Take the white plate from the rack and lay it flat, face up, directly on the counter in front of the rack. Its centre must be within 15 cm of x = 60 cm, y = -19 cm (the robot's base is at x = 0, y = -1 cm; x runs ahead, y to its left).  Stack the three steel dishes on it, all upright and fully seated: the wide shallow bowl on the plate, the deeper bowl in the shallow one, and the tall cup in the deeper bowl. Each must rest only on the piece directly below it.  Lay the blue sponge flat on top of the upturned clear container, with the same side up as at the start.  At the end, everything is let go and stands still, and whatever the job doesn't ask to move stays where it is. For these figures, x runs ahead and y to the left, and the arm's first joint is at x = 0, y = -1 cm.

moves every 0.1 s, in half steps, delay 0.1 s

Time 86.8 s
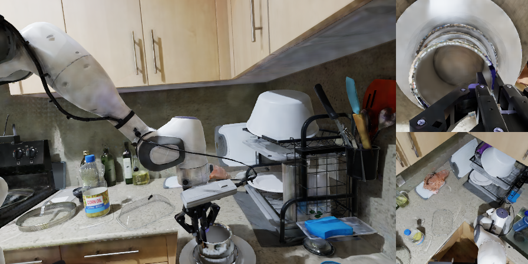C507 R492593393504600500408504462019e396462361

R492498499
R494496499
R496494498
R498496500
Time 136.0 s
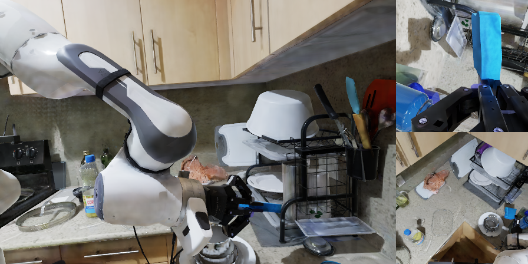C507 R529559372583534545521407531009e392460353

R502502502
R502502500
R504502500
R504502500
R504502500
R504502500
R504502500
R504502500
R504502500
R504502500
R504502500
R504502500
R504502500
R500506522500496500492e506502503
R487516580500480500492e511504509
R463530667502456500492e520506520
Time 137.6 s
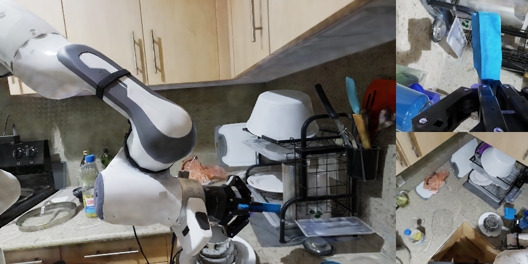C507 R529559373582534546521407531009e392460353

R421548761504432500492e530510533
R427542712504444502492e523508528
R381554747506432503492e524510538
R326558775511416505492e524512548
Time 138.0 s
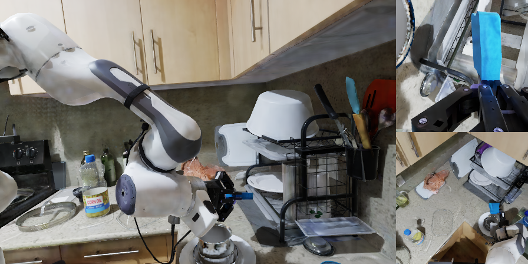C507 R520565405565535567512407536009e395461357

R353544710508434503492e514508539
R302552724509424507492e514510549
R253552719511414511492e510512555
R301536659511434509492e505508542
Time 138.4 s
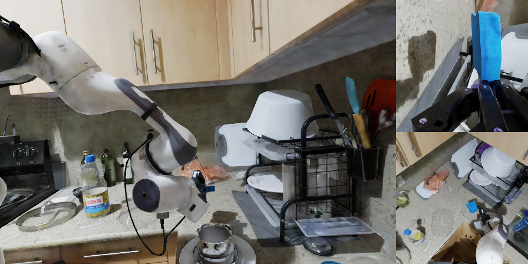C507 R494573442532533589501406535009e399463364

R273540646510432513492e501510548
R266534621510432515492e497510549
R266528599510434515492e493510547
R316520567508450513492e494508537
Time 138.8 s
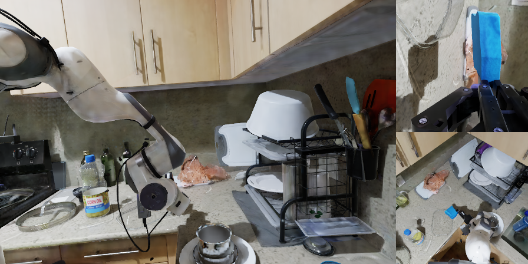C507 R459580467494531595494405531009e399465372

R395508530505472508492e494504519
R456496505506488503492
R489488493506496501492
R497486492506500501492
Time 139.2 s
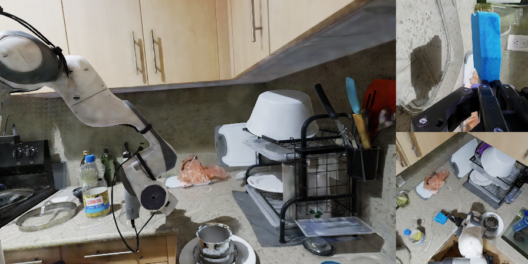C507 R442584474477530593493405529009e399466377

R495486494
R493486495
R493488495
R494492497
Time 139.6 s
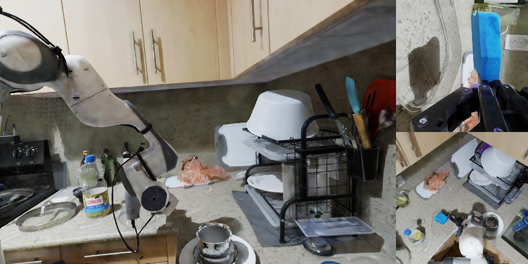C507 R442583474477529593494404528009e399466376

R494492499
R496494500
R498494500
R500494500
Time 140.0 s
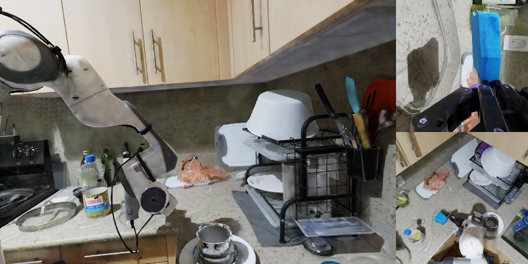C507 R441583473476528593494404527009e399466376

hold
hold
hold
hold
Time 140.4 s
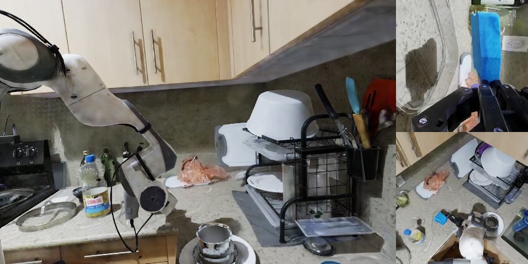C507 R441582473477527593494404527009e398465376

hold
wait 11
R498518500
R498534500
R498548500
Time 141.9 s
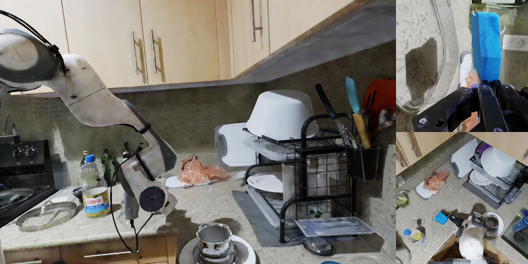C507 R441582473477528593493404527009e399466376

R500556502
R500542504
R503524508
R505508511504498502526
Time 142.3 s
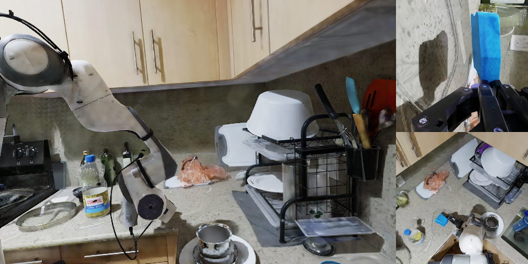C507 R440589472478530593493404529009e401467379

R506500513504498502526
R505498511504498502524
R505500509504498502515
R503502506502498502506
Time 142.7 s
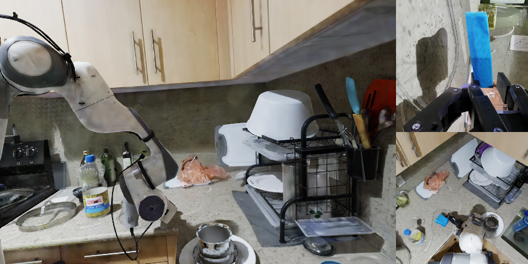C507 R441589473478528593493404528031e402468380

R502504502
hold
hold
R500498496
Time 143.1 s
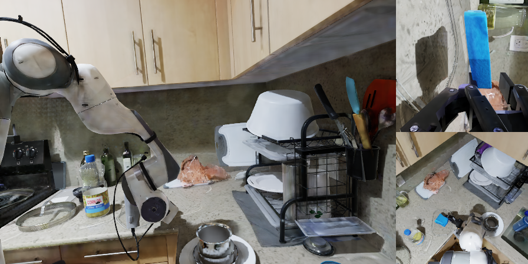C507 R441590474477528593494404527034e403469381

R500496496
R500496496
R500496496
R503504494
R509512491
R519514486
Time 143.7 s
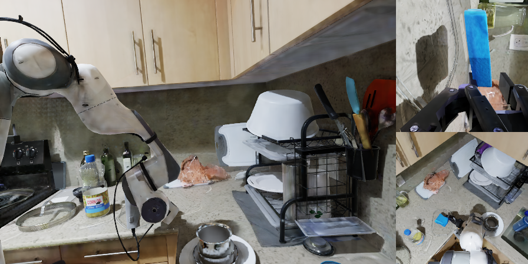C507 R442590473478527594494404527034e404469381

R526514481
R534510476
R537506474
R534480462
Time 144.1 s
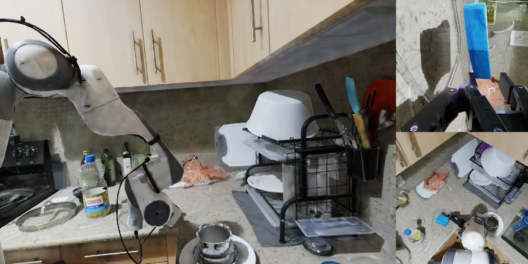C507 R446591471478527594494404526034e405470380

R527456453
R523424437
R518392426
R505406441
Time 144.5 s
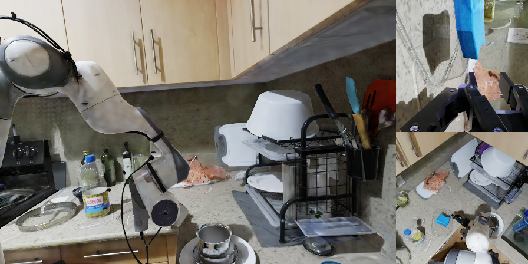C507 R452586464477527594492404526034e405469377

R491434459
R477466478
R474490487496498504500
R477498491494498505500
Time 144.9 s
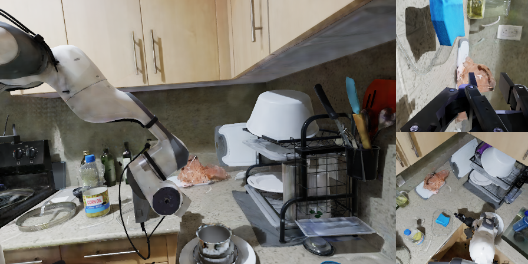C507 R454576459478526594492404525034e400464370

R481498492496498504500
R485496494
R492494497
R496494498
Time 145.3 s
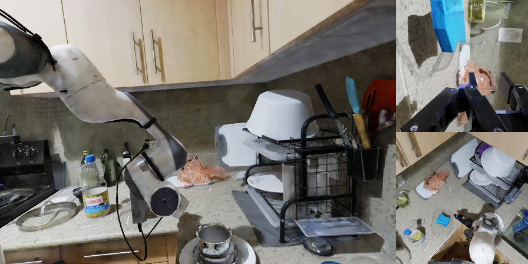C507 R452577458477527593493404526034e399464369

hold
hold
R502504500
R502506500
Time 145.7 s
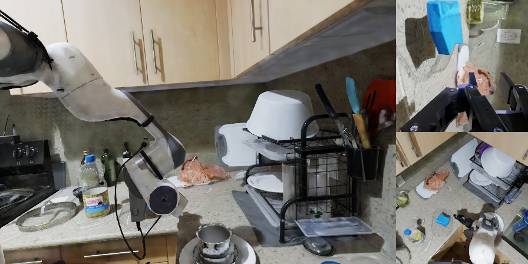C507 R451576458477527593494404526034e398463369

R502506500
R502504500
hold
hold
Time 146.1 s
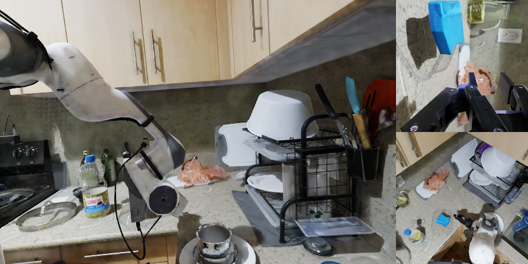C507 R451576458477527593494404527034e398463369

hold
hold
hold
hold
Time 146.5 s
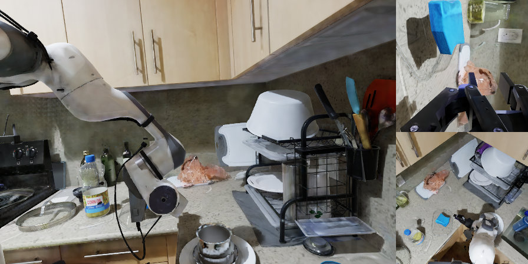C507 R451576458477527593493404527034e398463369

hold
hold
hold
hold
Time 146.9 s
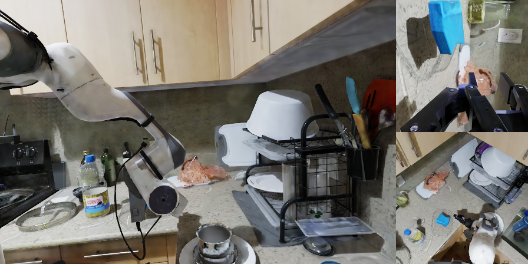C507 R451576458477527593493404527034e398463369

hold
hold
hold
hold
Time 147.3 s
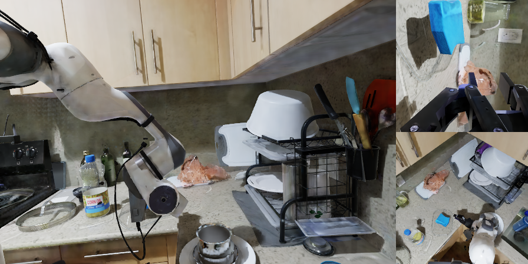C507 R451576458477527593493404527034e398463369

done
